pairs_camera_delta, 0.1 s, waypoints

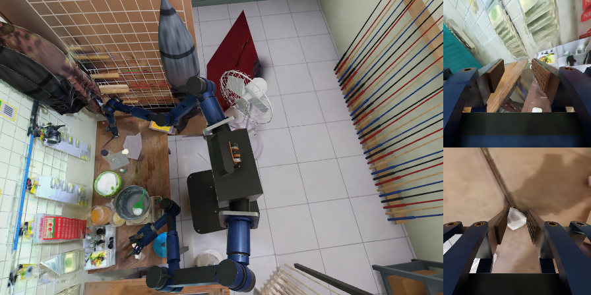R -743 -93 1629, -27 37 89, -38 -89 26, 29. L -495 546 1205, -76 65 -8, -52 -52 68, 43. Camera 1516, 0 -34 -94

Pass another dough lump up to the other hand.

R: position x=-1 y=+0 z=+1 rotation rx=-0.4 ry=+0.1 rz=-0.1 grip=-1 | L: position x=+0 y=+0 z=+0 rotation rx=-0.1 ry=+0.0 rz=-0.2 grip=+2
